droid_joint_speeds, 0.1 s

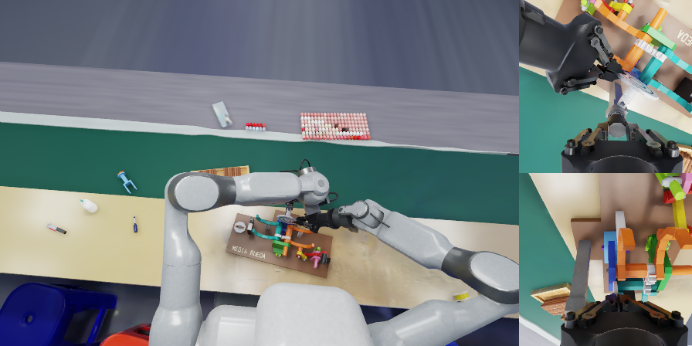R joints 61 33 -119 110 -109 7 29, 414 -83 156, 12 69 -72, -99 16 0, 5. L joints -55 -89 89 -86 -18 9 69, 476 -66 210, 19 8 -98, -39 92 0, 26. Camera 69 37 1256, 44 2 -90, 8 -100 1

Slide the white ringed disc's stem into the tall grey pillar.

[0.00, 0.00, 0.00, 0.00, 0.00, 0.00, 0.00, 1.00, 0.00, 0.00, 0.00, 0.00, 0.00, 0.00, 0.00, 1.00]
